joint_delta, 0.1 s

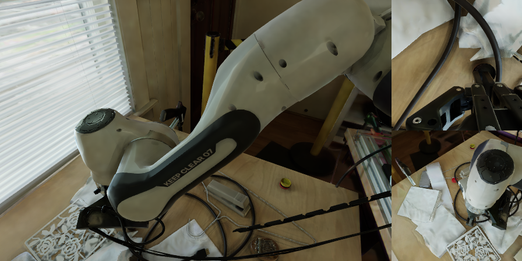R joints 25 67 -12 -66 12 132 87, 709 217 24, -1 -3 -100, 96 28 -2, 9. Camera 472 479 600, 19 -74 -64, -97 -26 1

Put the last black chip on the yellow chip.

R494507506507507511498501
